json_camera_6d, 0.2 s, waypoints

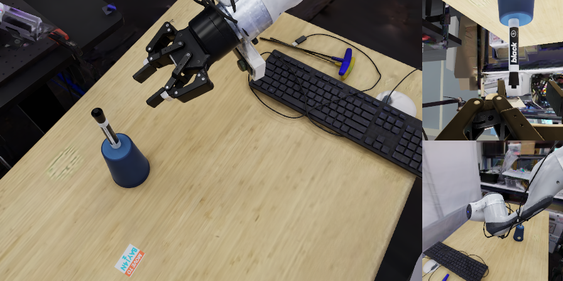R -104 -84 550, -78 58 21, 47 78 -40, 50. Camera 696, -1 -45 -89
{"arm": {"position": [-0.104, -0.084, 0.550], "rotation": [0.399, 0.212, 0.892, 0.475, 0.784, -0.399], "gripper": 0.050}}

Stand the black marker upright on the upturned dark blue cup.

{"arm": {"position": [-0.105, -0.085, 0.550], "rotation": [0.402, 0.212, 0.891, 0.475, 0.783, -0.400], "gripper": 0.050}}
